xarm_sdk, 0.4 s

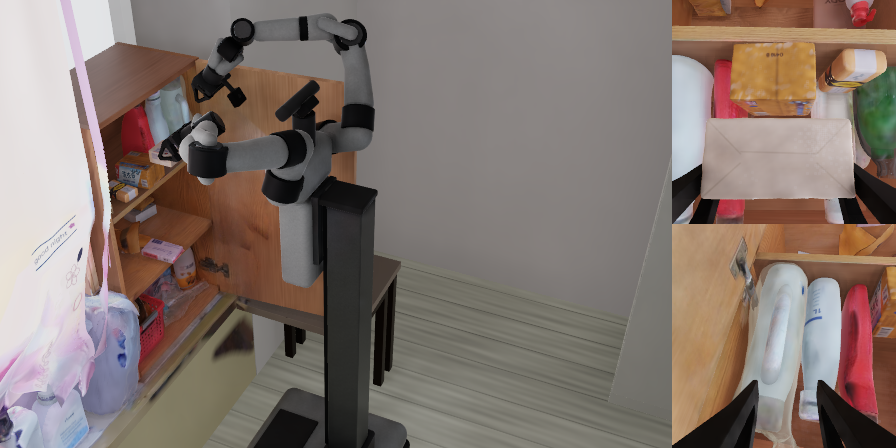R 360 -124 507, 55 -18 -81, 9 98 -15, 38. L 379 38 409, 79 -2 -62, 2 100 -1, 71. Camera -838 1714 1545, 32 -76 -56, -92 -39 0
right.set_servo_cartesian([359.9, -123.7, 506.7, -169.3, 34.0, -179.4])
right.set_gripper_position(356)
left.set_servo_cartesian([379.2, 38.3, 408.8, -179.4, 51.8, 179.3])
left.set_gripper_position(667)

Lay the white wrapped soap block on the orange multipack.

right.set_servo_cartesian([360.0, -123.7, 506.8, -169.3, 34.0, -179.4])
right.set_gripper_position(364)
left.set_servo_cartesian([459.7, 35.4, 399.2, -180.2, 52.0, 178.2])
left.set_gripper_position(530)
